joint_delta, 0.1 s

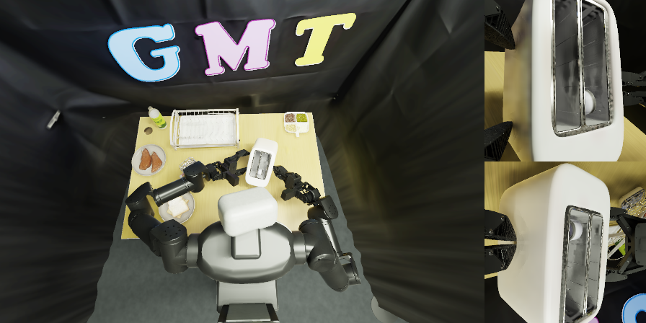R joints 31 -28 -8 -126 34 -13 36, 391 -174 173, 71 56 -43, 61 -17 77, 3. L joints -45 50 -76 -112 -11 7 -16, 440 -41 167, 38 -80 -47, -61 17 -78, 92. Camera 35 6 1287, 34 0 -94, -3 -100 -1

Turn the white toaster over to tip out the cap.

R478489527550555402402501 L540514485470427496601499
